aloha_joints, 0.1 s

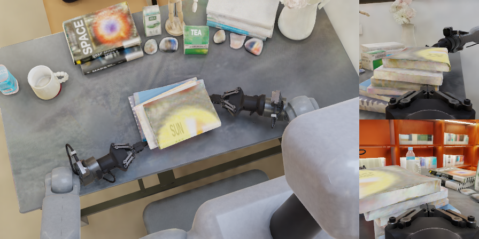R joints 111 -76 -150 82 5 9 -58, 464 -41 64, 50 85 -19, 86 -51 1, 0. L joints 55 -40 4 -70 -41 -30 63, 378 173 67, 22 -96 -17, -97 -23 0, 0. Camera -8 200 1397, 30 -10 -95, -31 -95 0
[0.956, -0.690, 0.070, -1.224, -0.708, -0.527, 1.106, 0.00, 1.945, -1.324, -2.614, 1.434, 0.082, 0.163, -1.016, 0.00]

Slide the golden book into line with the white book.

[0.920, -0.690, 0.070, -1.180, -0.711, -0.519, 1.150, 0.00, 1.937, -1.305, -2.606, 1.448, 0.089, 0.144, -1.032, 0.00]
